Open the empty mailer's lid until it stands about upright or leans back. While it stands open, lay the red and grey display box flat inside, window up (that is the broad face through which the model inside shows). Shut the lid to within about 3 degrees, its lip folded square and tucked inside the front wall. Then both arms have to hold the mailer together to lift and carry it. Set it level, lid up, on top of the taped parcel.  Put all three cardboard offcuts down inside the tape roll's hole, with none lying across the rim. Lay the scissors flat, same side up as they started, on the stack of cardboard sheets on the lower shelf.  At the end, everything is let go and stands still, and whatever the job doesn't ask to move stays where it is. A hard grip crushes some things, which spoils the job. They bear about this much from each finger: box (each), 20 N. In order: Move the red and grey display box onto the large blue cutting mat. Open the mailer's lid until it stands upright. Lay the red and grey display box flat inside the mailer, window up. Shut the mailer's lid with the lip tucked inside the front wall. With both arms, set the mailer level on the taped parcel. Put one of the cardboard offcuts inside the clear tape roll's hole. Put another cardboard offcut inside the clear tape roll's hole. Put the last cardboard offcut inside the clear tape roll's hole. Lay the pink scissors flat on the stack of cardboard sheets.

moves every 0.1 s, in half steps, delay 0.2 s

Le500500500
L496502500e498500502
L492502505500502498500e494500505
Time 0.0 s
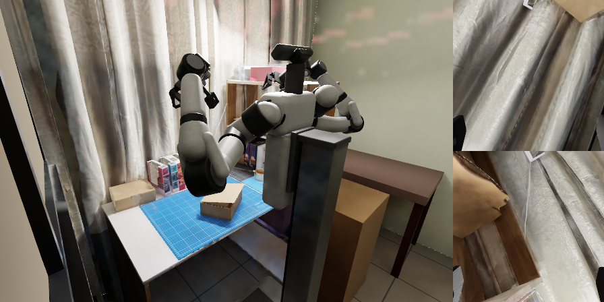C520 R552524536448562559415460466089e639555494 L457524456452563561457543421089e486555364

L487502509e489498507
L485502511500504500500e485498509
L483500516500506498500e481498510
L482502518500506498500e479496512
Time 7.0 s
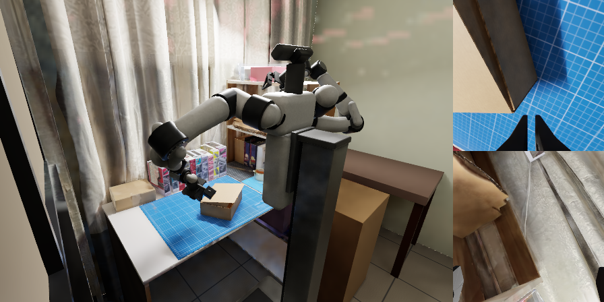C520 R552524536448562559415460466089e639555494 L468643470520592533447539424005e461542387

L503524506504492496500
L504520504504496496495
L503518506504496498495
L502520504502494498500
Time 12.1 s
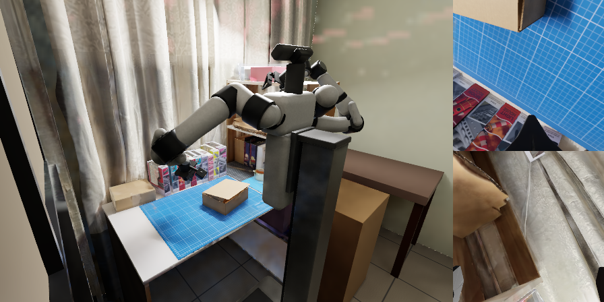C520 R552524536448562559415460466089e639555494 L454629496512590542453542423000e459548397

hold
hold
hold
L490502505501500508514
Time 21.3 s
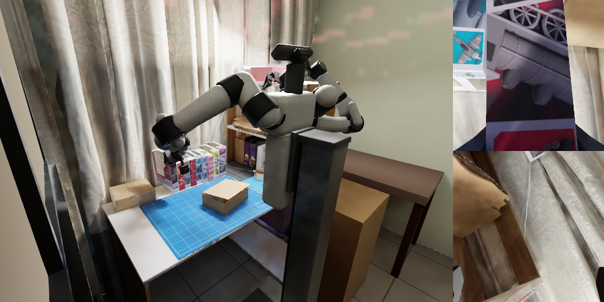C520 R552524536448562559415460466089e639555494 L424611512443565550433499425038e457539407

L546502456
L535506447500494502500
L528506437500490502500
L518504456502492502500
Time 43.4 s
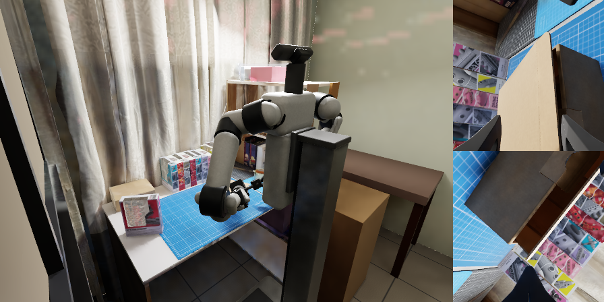C520 R537641508420550534441425471000e624554512 L516639499513530594540585467040e492583381

L520516538
L513506531
L510502523
L507494513500502500495e520510500
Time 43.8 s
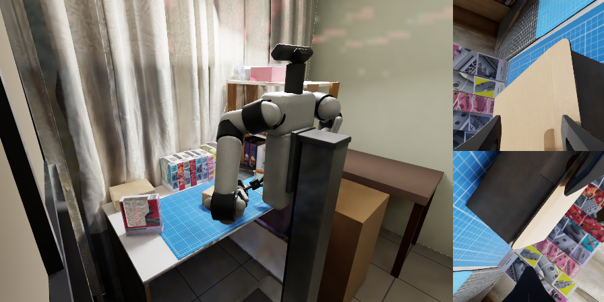C520 R537641508420550534441425471000e624554512 L516643506513530594542585467040e498589385

L507488507498502500495e521506492
L503474506498498500491
Re509502493 L501460508498496502491
R488502503e505508493 L495456507496494504491
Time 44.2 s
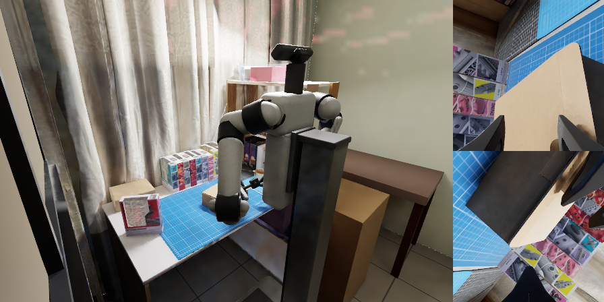C520 R537641508420550534441425471000e624555512 L516641508513531594541585467032e500590385

R476502500 L496458504494494505491
R468506507 L498472502496494504491
R461504514 L502484500498498502491
R465504515 L504494498498500502495
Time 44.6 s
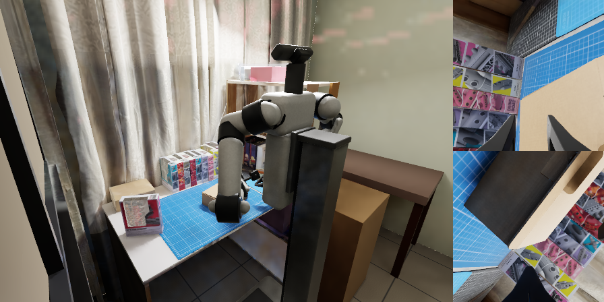C520 R534641509421550534440425471000e624556511 L514632510506532595540586469017e500589383

R473502514 L504492500
R479502512 L502494502
R485502509 L504496500498500500500
R487502509 L504498500
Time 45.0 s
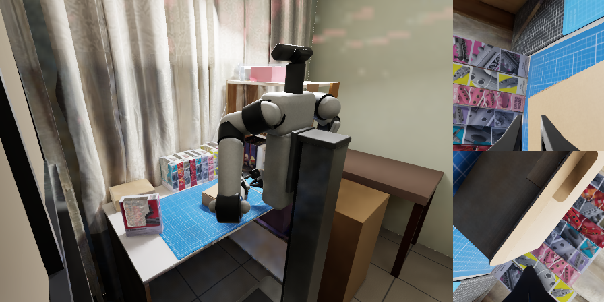C520 R529642510420549534441425471000e622559511 L514631510506532595540586469012e500589383

R487504511 L504498500
R485502513 L506500497
R483502514 L506500499
R489502509 L504500498e488496503
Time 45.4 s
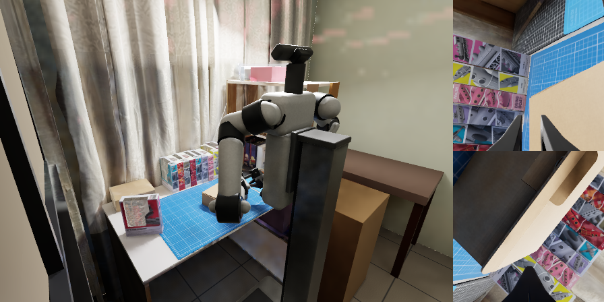C520 R526643511420549534441425471000e621560511 L514631510505532595540586468012e500589383

R495502509 Le488496503
R499502506
R499502506 L494498503
R499500506
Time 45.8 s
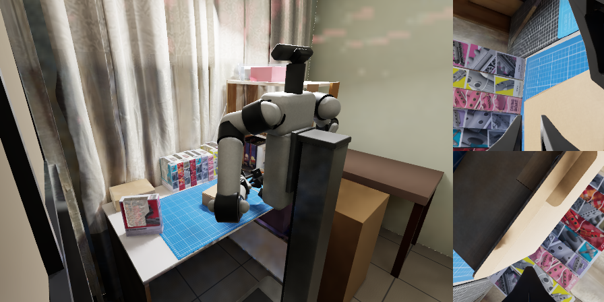C520 R525643512420549534441425471000e621561512 L515631510506533594539586467012e500589383

R499500506
R500500504
hold
hold
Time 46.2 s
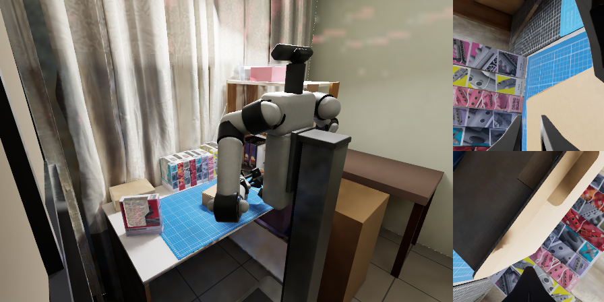C520 R525643512420549534441425471000e621561512 L515631510506533594539586467012e499588383

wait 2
R508498495 L511504491500502498507
R519496488500502500500 L522508480502506498507
R538492474 L539520464501510494521
R553488463500504500500 L554530453501514492518
R539494466 L541528464499510494510
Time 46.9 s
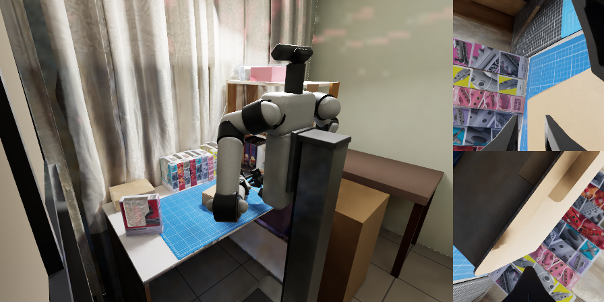C520 R527642512421549536440425471000e622560511 L517631508508531595539586469025e499588382

R524494474 L524538482500506496506
R518490480 L517548492502506498505
R514492483 L510558503
R509498485 L497552514
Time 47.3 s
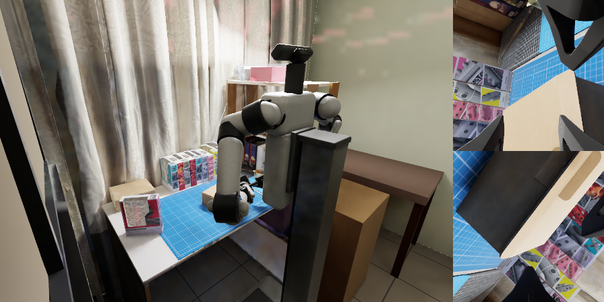C520 R533641508422550537439426472000e624558511 L524640502515531594541584466038e500588381

R499494490 L484532524e528524522
R499494490 L480518524e526520516
R499494492 L482514524
R499494492 L492520519
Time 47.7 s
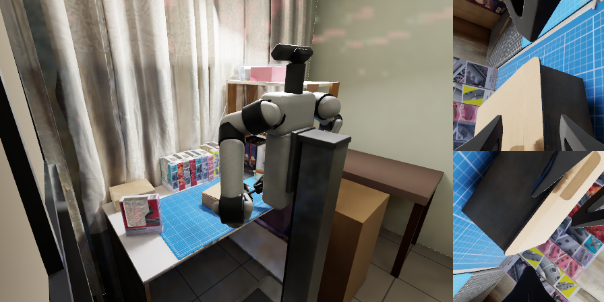C520 R534641507422551537439426472000e624557510 L519646505514529595540586468038e503591385

R501496492 L493508513
R501498494 L489488513
L497476508e509500489
L498468504e511498485
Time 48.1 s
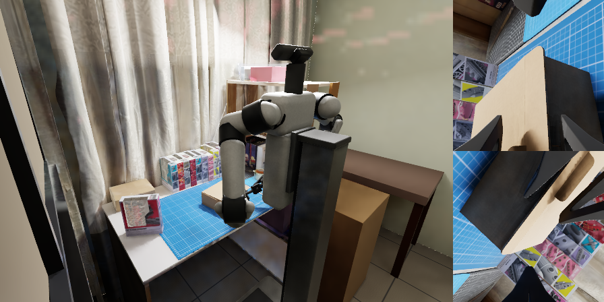C520 R534641506421550536440425472000e625557510 L518649507515530594541585466039e504593387

L504480498
L510490495
L506490497
L502486500
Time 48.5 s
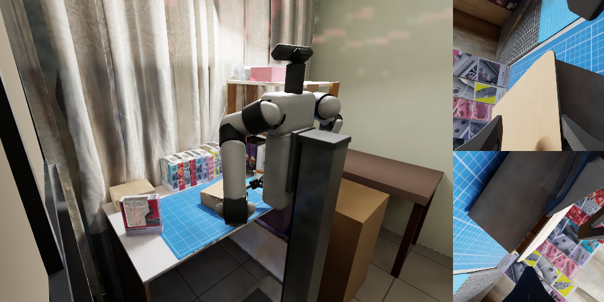C520 R534641506421550536440425472000e625557510 L517643509515529594541585467039e505592386

L502488498
L504492498
L504492498498500498495
L504492500498500498495
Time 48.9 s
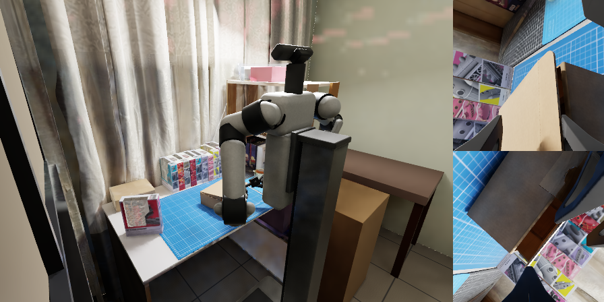C520 R534641506421550536440425472000e625557510 L516640509515529595540586468039e504592385

L506494499
L506498497
L506502497
L506504497
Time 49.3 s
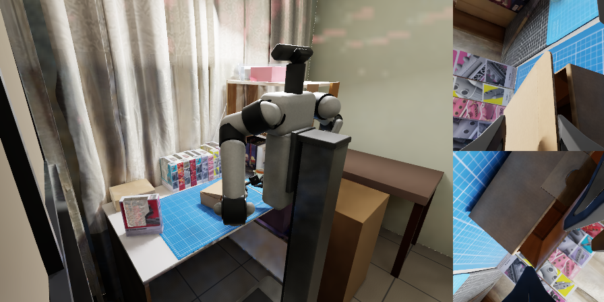C520 R534641506421550536440425472000e625557510 L516638509514529595541586468034e504591384

L506504497
L506504497
L504502498
hold
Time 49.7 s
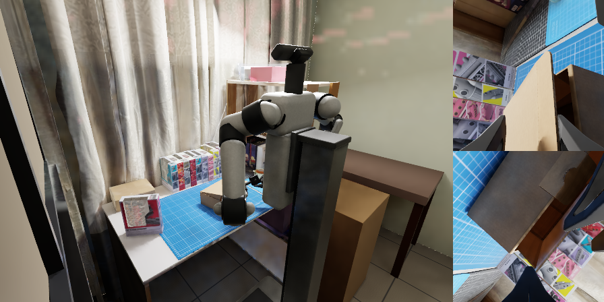C520 R534641506421550536440425472000e625557510 L516639509515529594541585467034e504591384

hold
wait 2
L496494502500498504500
L491490507503496508500
R494502505 L483478512505492512495
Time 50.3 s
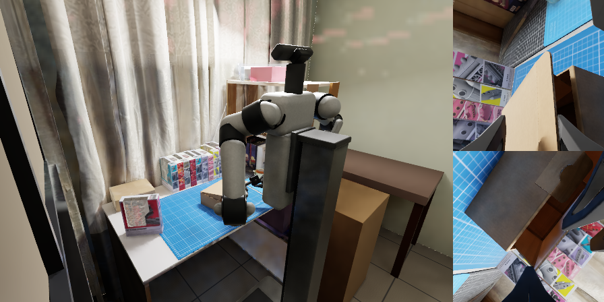C520 R534641506421550536440425472000e625557510 L516639509514530594541585467034e504591384

R487504509 L477466516505490514495
R472508521 L483460516503492510491
R463508532 L489470511501494506491
R469508529 L494484505500496504491
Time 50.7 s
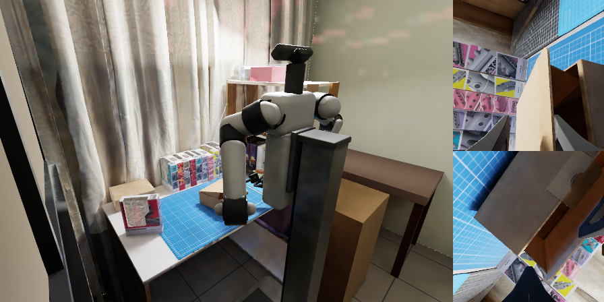C520 R532641507421549536441425472000e624558511 L512632512506529596536589471024e505591383

R474508526 L498494502500498504491
R478512524 L500498502500500502493
R478510524
R482506522
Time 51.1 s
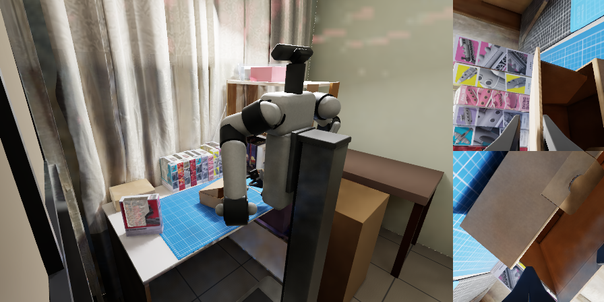C520 R527642510421549536441425472000e622560511 L512631512505529596536589471012e505591383

R486508517
R490508517
R490508519
R490508519
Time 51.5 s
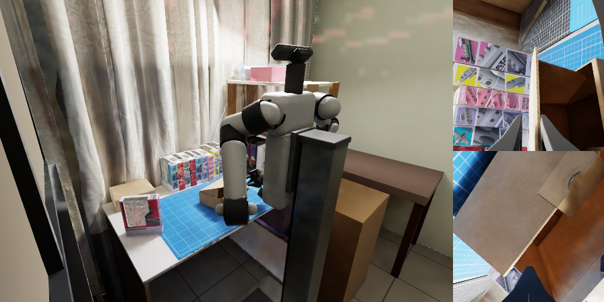C520 R524642512420549536441424472000e621561511 L512631512505529596536589471012e505591383

R488508519
R491506515
R495506511
R499506510
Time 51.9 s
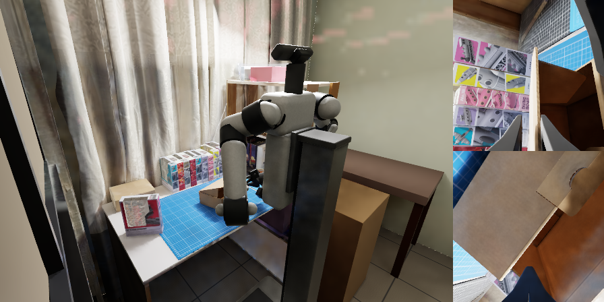C520 R522642513420549536441424472000e620562512 L512631512505529596535589471012e505591383

R499506510
R499504510
R499504510
R499502508
R500504504
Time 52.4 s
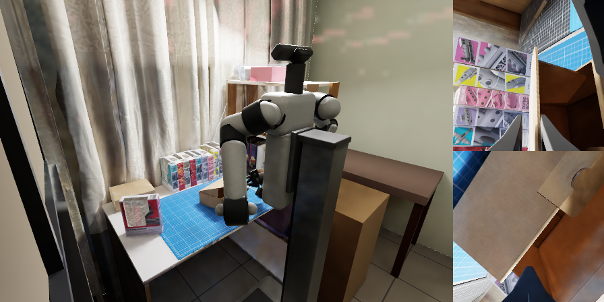C520 R522642514421549536440425472000e620562512 L512631512505529596535589471012e505591383

hold
hold
hold
hold
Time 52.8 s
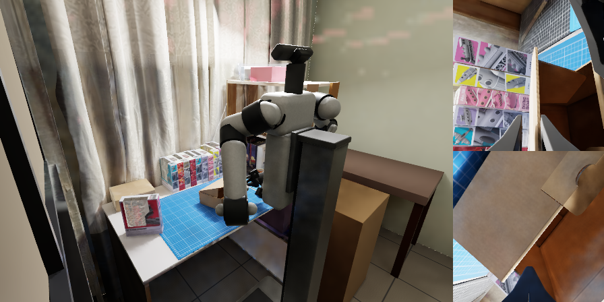C520 R522643515421550536440425472000e619562512 L512631512505529596535589471012e505591383

R492500505
R485500509
R469500517
R460500524
R462504522
R469508515
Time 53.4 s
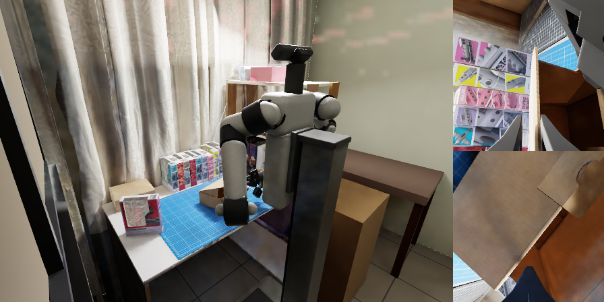C520 R517644518421550536439425472000e618564512 L512631512505529596535589471012e505591383

R488520503
R498524498
R504520496
R503516490
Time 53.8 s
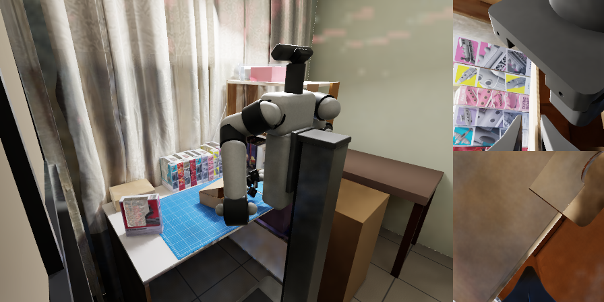C520 R514646521422550537439426471000e615567512 L512631512505529596535589471012e505591383

R503516488
R503516490
R503516490
R503514490
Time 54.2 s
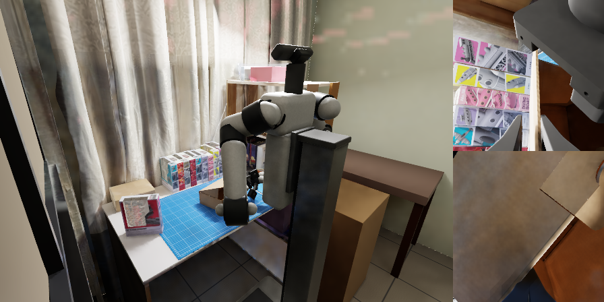C520 R514649521422550537439426471000e614569511 L512631512505529596535589471012e505591383

R503514490
R503510492
R505510491
R505508489
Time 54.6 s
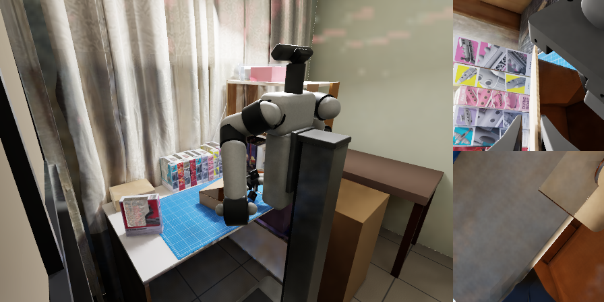C520 R514650521421549537440425471000e614570511 L512631512505529596535589471012e505591383

R505510489
R505508489
R505508489
R503506494
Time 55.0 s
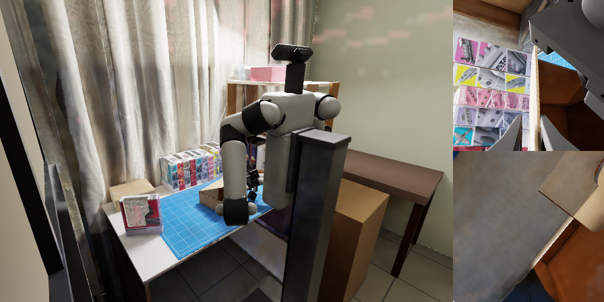C520 R514650521421549537440425471000e613570511 L512631512505529596535589471012e505591383

R503506494
R503506494
R503506494
R503506494
R503506494
R503506494
R503506494
R503506494
R503506494
R503506494 L492492505500496504500
R503506494 L485484511503494506500
R503506494 L468464525507490511500
R503506494 L455454534507486515500
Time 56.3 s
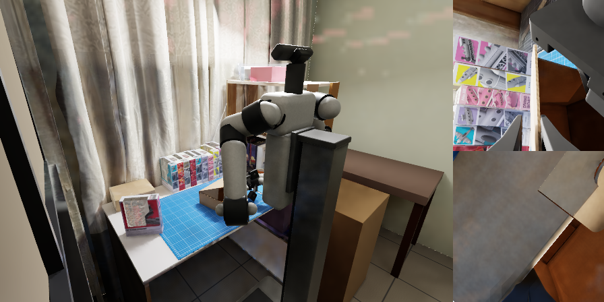C520 R514650521421548537441425471000e614570510 L511630513503529596534590472012e505592384

R503506494 L448448543510484517500
R503506494 L446448545512486517500
R503506494 L446458543510488517500
R503506494 L442464543510486517500
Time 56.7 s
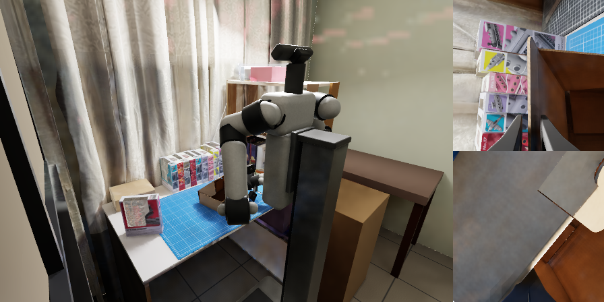C520 R514650521421548537441425471000e614570510 L503621520491522597525595480012e506594388

R503506494 L440476544510486517500
R503506494 L436478546512486519500e484510550
R503506494 L432484546512486519500e483508554
R503506494 L432486548512486517500
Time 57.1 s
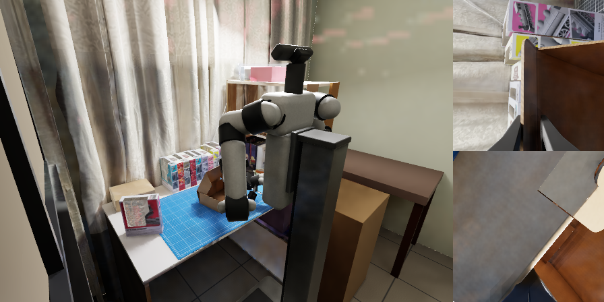C520 R514650521421548537441425471000e614570510 L491616529480514597514598489012e505596398

R503506494 L434492548514486517500
R503506494 L434496546514488517500
R503506494 L436502546514488517500
R503506494 L444504541513490515500
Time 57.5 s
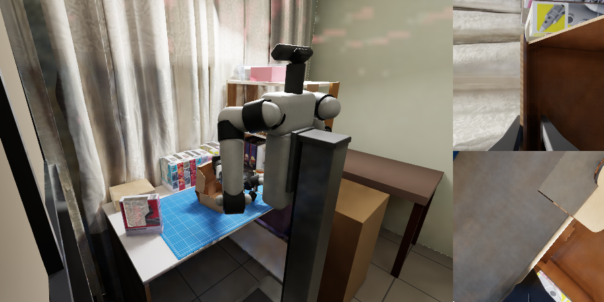C520 R514650521421548537441425471000e614570510 L480616537472505596504600496012e504598408

R503506494 L465500529511494509500
R503506494 L472500525509494507500e514504541
R503506494 L472504523509494507500e516502543
R503506494 L476506520507494505500
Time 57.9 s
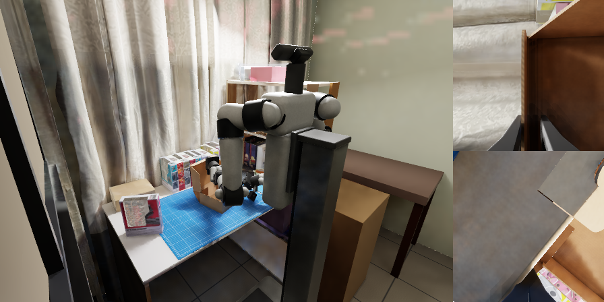C520 R514650521421548537441425471000e613570510 L471618544466496594496600503012e503598418

R503506494 L484506518505498506500
R503506494 L485506513505498506500
R503506494 L489506507
R503506494 L491506507502498502500e516502519
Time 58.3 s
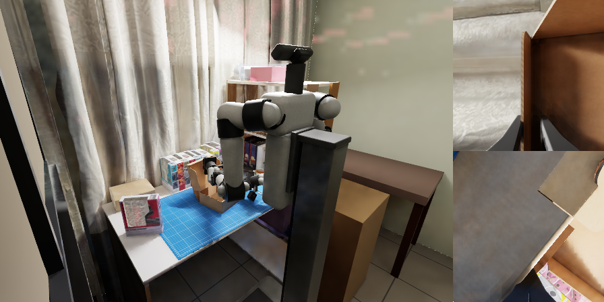C520 R514650521421548537441425471000e613570510 L467618547463491593491599506012e505598425

R506506495 L489506507e518502520
R503506494 L491506507504498502500
R503506494 L493506509504498504500
R503506494 L496508504
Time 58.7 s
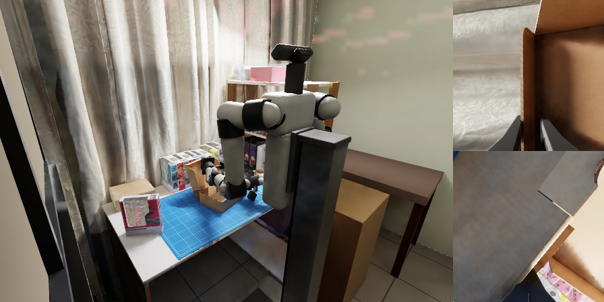C520 R514650521421548537441425471000e613570510 L464619549463489592489599507012e508598429

R504506496 L504504504
R503506494 L504504500
R503506494
R505506493
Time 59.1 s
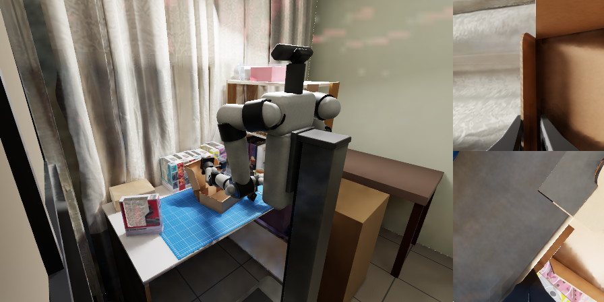C520 R514650521421548537441425471000e613570510 L464620550462489592489599507012e513599432

R503506494
R503506494
R503506494
R506506495
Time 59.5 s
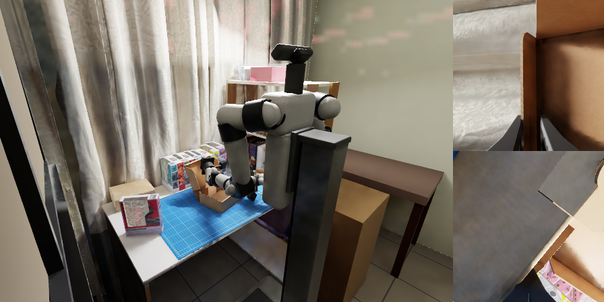C520 R514650521421548537441425471000e613570510 L464620550462489592489599507012e513599432

R504506496
R503506494
R505506493
R503506494
R503506494
R503506494 L502502496500500500509
R505506493 L505502489500500500509
R504506496 L510502475500500500512
R503506494 L513500469500500500508
R503506494 L515504468500502500505
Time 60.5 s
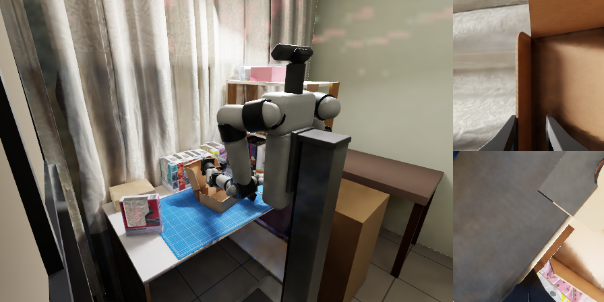C520 R514650521421548537441425471000e613570510 L464620547461488591489599508023e514600430

R505506493 L516506474
R506506495 L509500483
R504506496 L507498487
R503506494 L507496489
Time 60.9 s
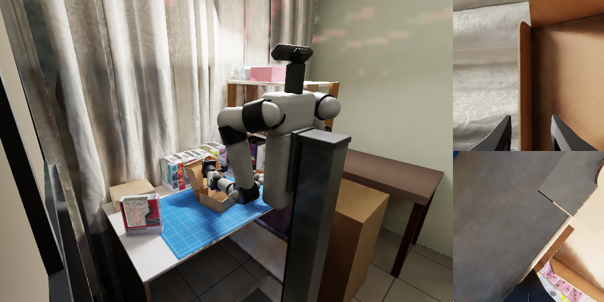C520 R514650521421548537441425471000e613570510 L466621542462488592488599508027e516601425

R505506493 L507498487
R505506493 L507500487
R503506494 L507500487
R503506494 L507500491
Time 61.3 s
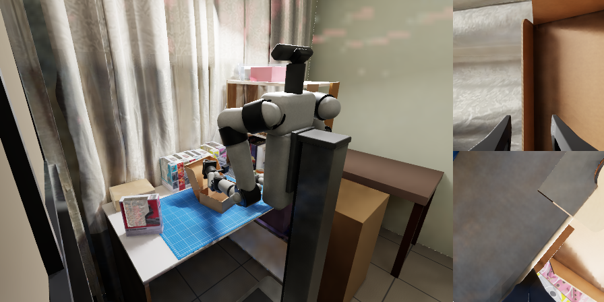C520 R514650521421548537441425471000e613570510 L468621539462488592488599508027e517601422

R505506493 L506500495
R503506494 L502498500
R504506496 L500494502
R505506493 L498494502
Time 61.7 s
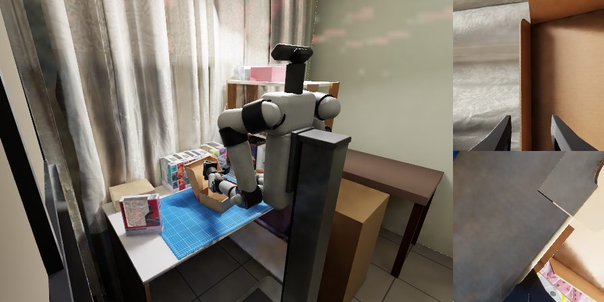C520 R514650521421548537441425471000e613570510 L468622538462488592488599508027e518602420

R503506494 L498494502
R503506494 L500496502
R506506495 L500496502
R503506494
R503506494
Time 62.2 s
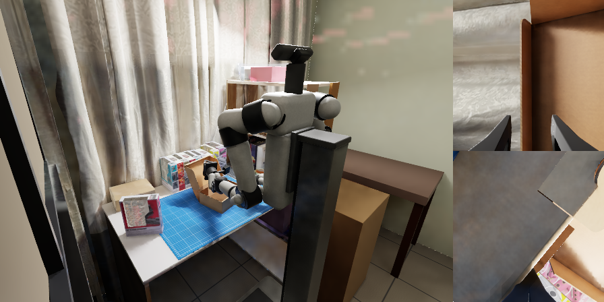C520 R514650521421548537441425471000e613570510 L469622538462489592489599508027e518602420

R506506495
R504506496
R503506494
R503506494
R505506493 L500500502498500500500e498500498
R503506494 L505504508494506497500e492500497
R504506496 L509508515487514493500e481498492
R506506495 L516512521481520490500e469496489
R505506493 L524516522475526490500e459494486
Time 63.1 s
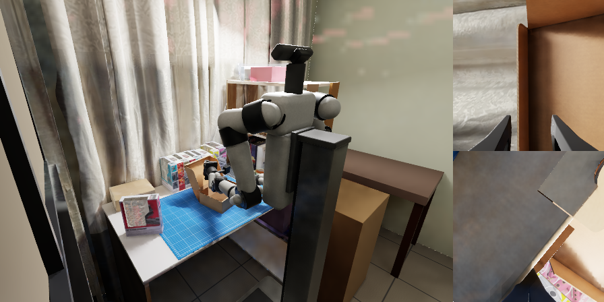C520 R514650521421548537441425471000e613570510 L469623539466494594492600503027e516601419

R503506494 L536522519469534491500e452490482
R504506496 L543526512463538491500e446486481
R505506493 L550528501459540494500e440482479
R503506494 L557530487456544498500e436478480
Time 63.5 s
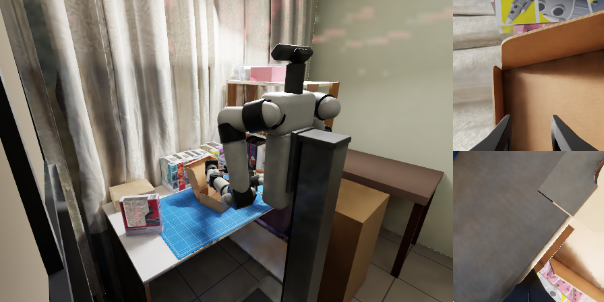C520 R514650521421548537441425471000e613570510 L477627543488517598500598482027e507599416

R503506494 L557532469452546504500e436474478
R506506495 L554532453453546508500e436470478
R505506493 L549530439453546512500e438468480
R505506493 L539528426453544516500e442466481
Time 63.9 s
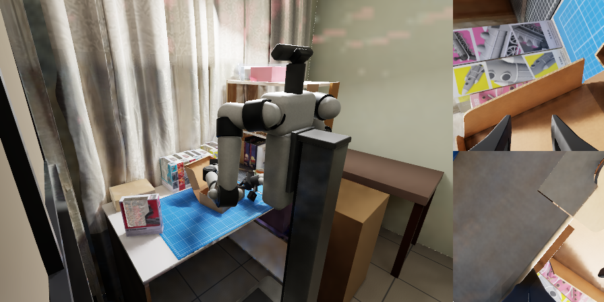C520 R514650521421548537441425471000e613570510 L489634538518549586489587453027e495595412

R504506496 L529524419457542518500e446464481
R503506494 L519520418461538518500e452466484
R505506493 L507516423466532519500e459468486
R503506494 L500510436473526516500e467472489
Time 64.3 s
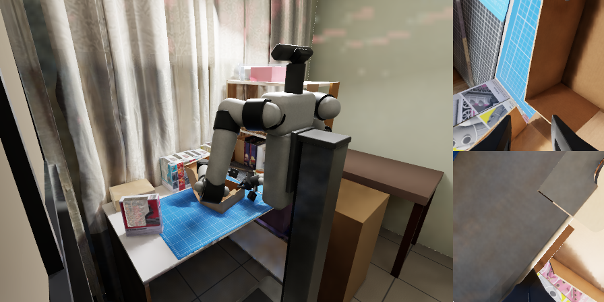C520 R514650521421548537441425471000e613570510 L497639522533574558463567435027e485589408

R503506494 L498504452483520512500e475478492
R503506494 L495504470489512509500e485488493
R506506495 L499502486494504505500e496496496
R506506495
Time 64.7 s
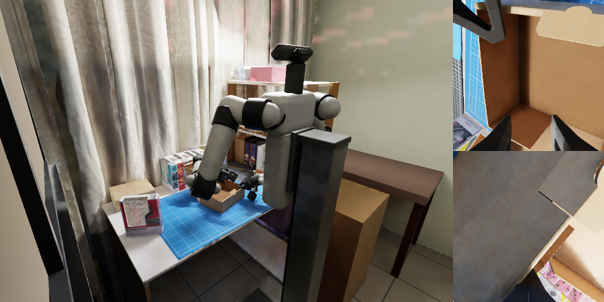C520 R514650521421548537441425471000e613570510 L496640512532585542448553433027e479584407

R503506494
R503506494
R505506493
R506506495
